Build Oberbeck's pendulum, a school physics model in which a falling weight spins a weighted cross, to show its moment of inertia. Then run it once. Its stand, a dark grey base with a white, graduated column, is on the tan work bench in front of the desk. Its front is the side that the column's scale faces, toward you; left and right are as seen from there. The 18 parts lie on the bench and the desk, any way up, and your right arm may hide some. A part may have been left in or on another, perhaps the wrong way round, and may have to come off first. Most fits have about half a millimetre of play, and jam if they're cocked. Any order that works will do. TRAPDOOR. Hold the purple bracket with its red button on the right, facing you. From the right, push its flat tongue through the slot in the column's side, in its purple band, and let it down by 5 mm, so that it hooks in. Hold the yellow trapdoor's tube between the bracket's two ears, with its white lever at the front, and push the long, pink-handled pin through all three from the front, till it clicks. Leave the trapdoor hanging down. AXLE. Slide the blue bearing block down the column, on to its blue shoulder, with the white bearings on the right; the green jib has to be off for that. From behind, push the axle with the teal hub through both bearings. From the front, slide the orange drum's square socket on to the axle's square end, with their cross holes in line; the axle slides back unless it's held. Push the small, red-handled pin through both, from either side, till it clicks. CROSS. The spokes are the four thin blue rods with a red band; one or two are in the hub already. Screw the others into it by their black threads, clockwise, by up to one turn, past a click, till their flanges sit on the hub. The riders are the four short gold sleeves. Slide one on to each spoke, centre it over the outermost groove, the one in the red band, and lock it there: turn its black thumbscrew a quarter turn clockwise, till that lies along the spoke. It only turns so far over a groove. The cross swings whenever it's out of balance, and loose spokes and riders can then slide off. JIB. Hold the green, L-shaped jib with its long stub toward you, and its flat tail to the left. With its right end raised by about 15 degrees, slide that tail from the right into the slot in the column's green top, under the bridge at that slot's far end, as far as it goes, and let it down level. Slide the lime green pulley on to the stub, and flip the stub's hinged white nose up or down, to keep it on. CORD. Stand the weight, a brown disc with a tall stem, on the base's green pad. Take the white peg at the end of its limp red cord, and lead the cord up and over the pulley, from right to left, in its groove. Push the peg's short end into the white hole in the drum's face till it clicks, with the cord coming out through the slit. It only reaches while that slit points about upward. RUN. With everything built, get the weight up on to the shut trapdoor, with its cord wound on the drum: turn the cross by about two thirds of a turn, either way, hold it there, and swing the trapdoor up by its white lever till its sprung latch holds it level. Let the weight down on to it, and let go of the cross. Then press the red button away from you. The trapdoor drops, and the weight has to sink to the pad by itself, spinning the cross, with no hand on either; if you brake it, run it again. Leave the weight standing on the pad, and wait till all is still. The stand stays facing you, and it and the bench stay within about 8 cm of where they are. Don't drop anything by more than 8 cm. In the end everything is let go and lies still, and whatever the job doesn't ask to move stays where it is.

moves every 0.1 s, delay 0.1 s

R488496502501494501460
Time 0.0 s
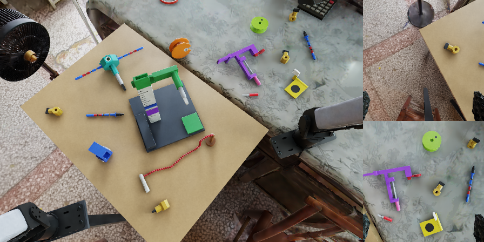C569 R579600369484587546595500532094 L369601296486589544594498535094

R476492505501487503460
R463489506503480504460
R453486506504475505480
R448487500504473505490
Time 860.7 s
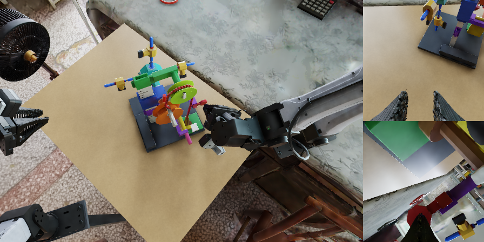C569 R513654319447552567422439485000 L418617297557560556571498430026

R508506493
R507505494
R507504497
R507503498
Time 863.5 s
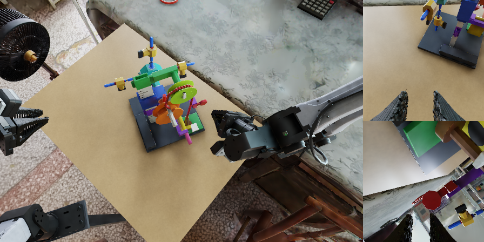C569 R522650314447554565421441485039 L418617297557560556571498430026

R532463506500501500521
R523473505500501499512
R513485503501501497500
R505496502502501496500
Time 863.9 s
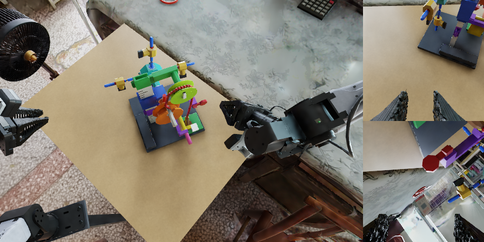C569 R529641315445553565423438486060 L418617297557560556571498430026

R501497501501501497500
R498496500
R497495499
R496495499
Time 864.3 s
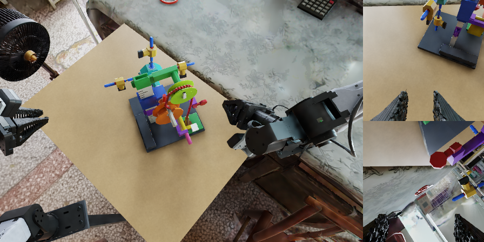C569 R530641315447554565421440485060 L418617297557560556571498430026

R497496499
R498498500
hold
hold
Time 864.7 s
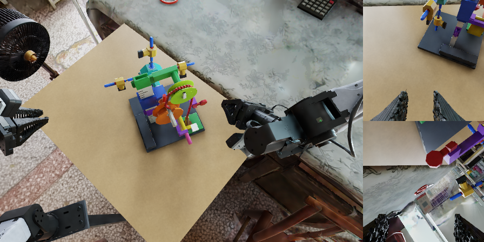C569 R530641315447554566421440486060 L418617297557560556571498430026

hold
hold
hold
hold
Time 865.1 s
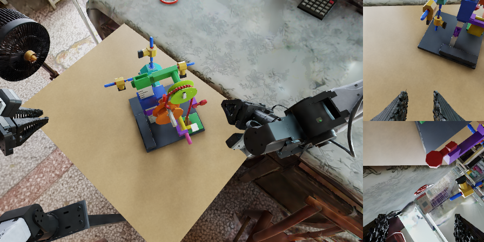C569 R529640315447554566421440486060 L418617297557560556571498430026

hold
hold
hold
hold
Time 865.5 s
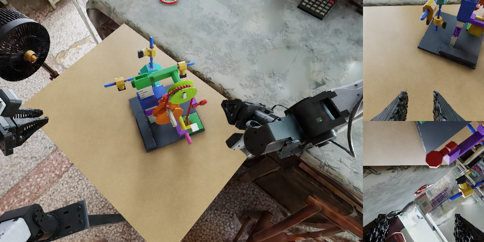C569 R529640315447554566421440486060 L418617297557560556571498430026

hold
hold
hold
hold
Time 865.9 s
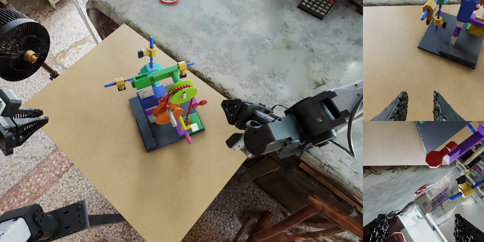C569 R529640315447554566421440486060 L418617297557560556571498430026

done
